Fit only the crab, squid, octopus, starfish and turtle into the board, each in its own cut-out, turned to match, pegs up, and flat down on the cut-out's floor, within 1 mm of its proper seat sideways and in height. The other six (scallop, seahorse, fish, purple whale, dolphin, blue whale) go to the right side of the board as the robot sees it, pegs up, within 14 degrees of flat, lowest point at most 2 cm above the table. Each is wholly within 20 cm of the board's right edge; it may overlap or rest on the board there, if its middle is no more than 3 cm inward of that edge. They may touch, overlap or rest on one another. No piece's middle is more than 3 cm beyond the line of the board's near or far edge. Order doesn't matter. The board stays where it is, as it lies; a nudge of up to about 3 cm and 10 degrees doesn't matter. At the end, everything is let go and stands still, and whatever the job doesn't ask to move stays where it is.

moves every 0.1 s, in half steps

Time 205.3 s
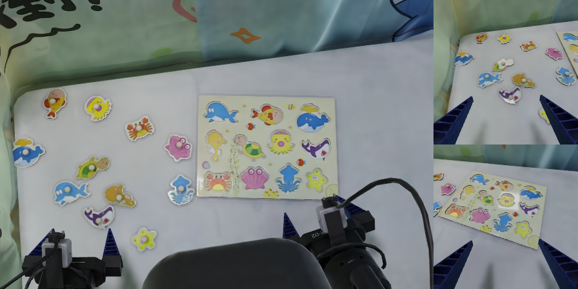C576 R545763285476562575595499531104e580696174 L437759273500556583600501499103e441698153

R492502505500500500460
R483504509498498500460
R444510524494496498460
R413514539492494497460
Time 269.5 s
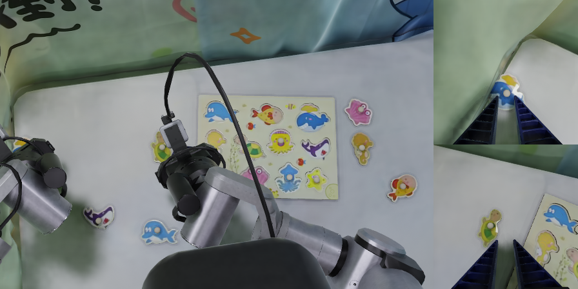C576 R481776315473578556590500544025e558721251 L399778315462579548579500562026e396701227

R439514507498492498500
R470510504e485482537
R492508501e502484532
R496500504
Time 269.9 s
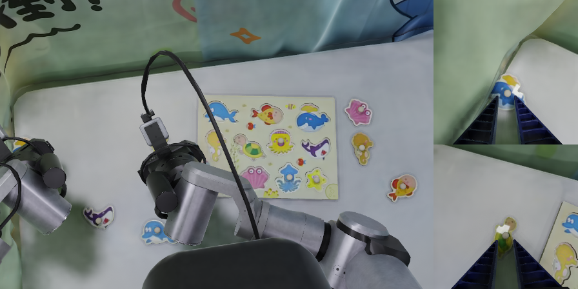C576 R472778317471579555588499547025e551718257 L399778315462579548578500562026e396701227

hold
hold
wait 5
R498512506 L500512504502500502500
R493524513 L497526508
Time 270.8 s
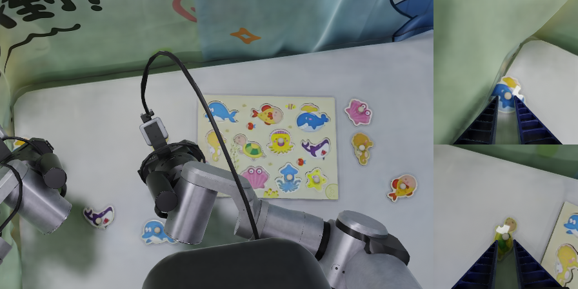C576 R472780317471579555588499547025e551717258 L398780315461578549578500562026e396701227

R495528512 L502532504
R497528508e496488522 L500528504
R500518504e502486526 L502516504
R502506504 L502508502
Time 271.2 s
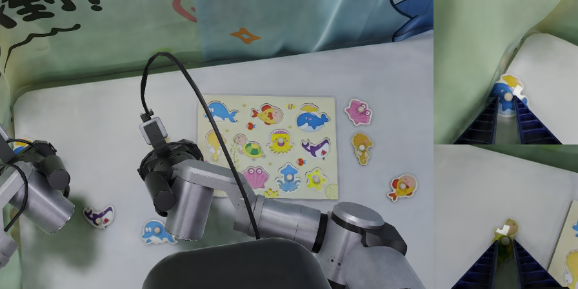C576 R471784319471579554588500547025e550716261 L398784315461578549578500562026e398703228

R498502502500498500474 L504502504500500500474
R500502500500500500474 L504500502500500500474
R502500500500500500488 L504498502500500500488
R502500500500500500490 L504500502500500500490
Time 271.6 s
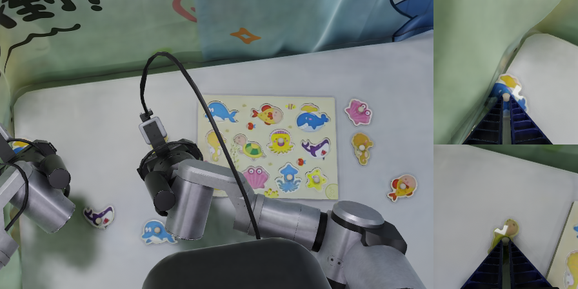C576 R471784319471579554588500547011e550715261 L398785316461578548578500562011e399704228

R502500500500500500490 L504500502500500500490
R500500500500500500490 L502500500500500500490
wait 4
R500488500
R500476500
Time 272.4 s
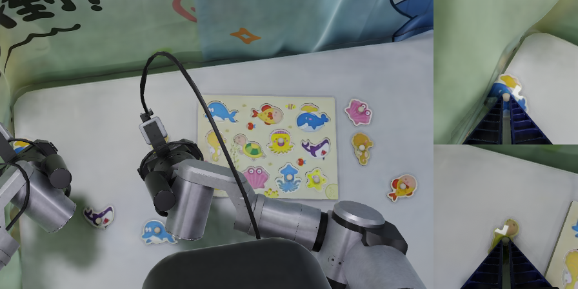C576 R471783319471579554588500547011e551715262 L398785316461578548578500562011e399704228

R506466500500496500490
R514460503500492500490e532482531
R546466504498476500490e577474536
R572474502496460498490
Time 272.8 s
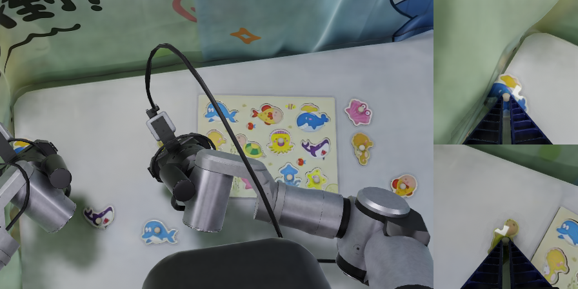C576 R478777318465580548581500559011e562711267 L398785316461578548578500562011e399704228

R602486504494454498490
R608488502494448500490
R620494505496446496490
R618494505496444496490
